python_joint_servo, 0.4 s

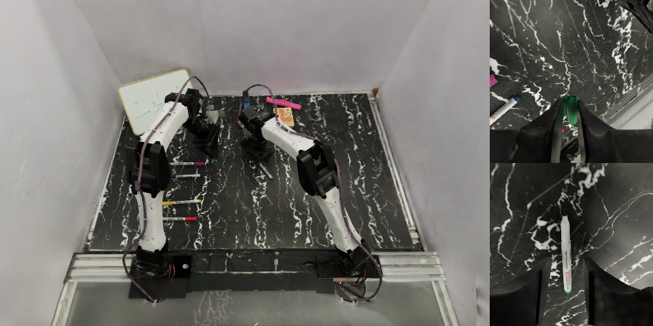R joints 35 139 121 -63 0 1, 390 -31 23, 15 10 -98, 56 -83 0, 36. L joints -13 125 112 -75 31 9, 373 136 107, -6 -51 -86, -36 -79 50, 13. Camera -170 0 954, 51 3 -86, 0 -100 -3
right.servo_j([0.608, 2.418, 2.110, -1.097, -0.002, 0.019])
right.gripper.move(0.036)
left.servo_j([-0.227, 2.180, 1.957, -1.304, 0.536, 0.160])
left.gripper.move(0.013)

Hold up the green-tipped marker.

right.servo_j([0.609, 2.444, 2.117, -1.104, 0.000, 0.015])
left.gripper.move(0.000)
